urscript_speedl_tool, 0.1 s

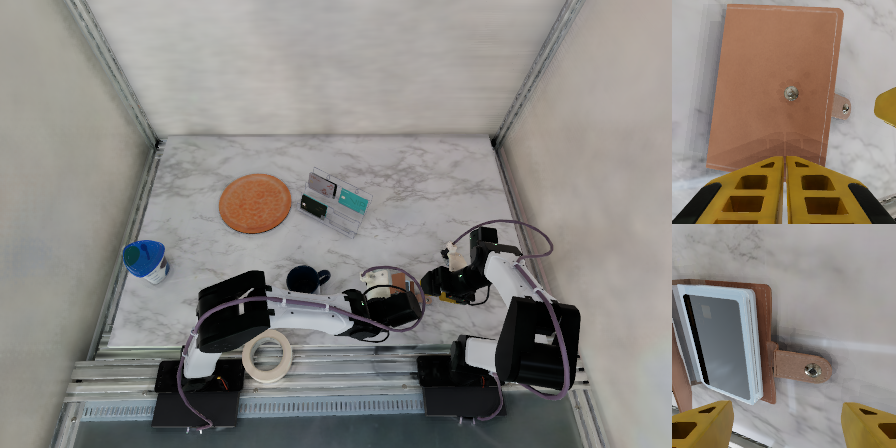R 268 917 347, -44 90 5, 89 44 -8, 54. L 165 905 312, 42 78 47, 86 -50 5, 0. Camera 970, 2 86 51, 100 -2 0

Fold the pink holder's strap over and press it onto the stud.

speedl(in_tool([-0.001, 0.007, 0.003, 0.00, 0.00, 0.00]), a=5) # right
rq_move(105) # right
speedl(in_tool([-0.018, 0.007, 0.028, 0.02, -0.03, 0.03]), a=5) # left
rq_move(255) # left
